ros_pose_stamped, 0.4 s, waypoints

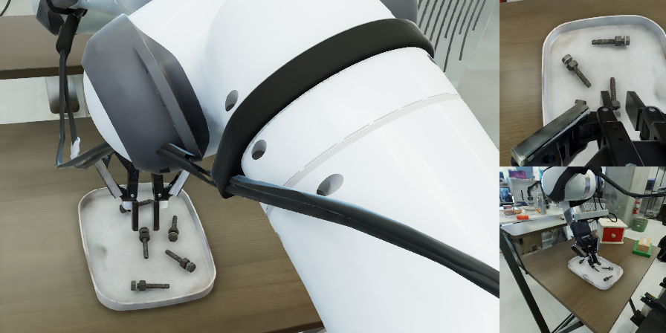R 572 135 35, -62 -1 -79, -1 100 -1, 22. Camera -97 213 690, 74 -22 -63, -17 -98 15
pose: {position: {x: 0.5717, y: 0.1350, z: 0.0348}, orientation: {x: 0.006, y: -0.945, z: 0.005, w: 0.326}}
gripper: {position: 0.0224}

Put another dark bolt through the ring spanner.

pose: {position: {x: 0.5654, y: 0.1339, z: 0.0189}, orientation: {x: 0.008, y: -0.945, z: 0.007, w: 0.326}}
gripper: {position: 0.0220}
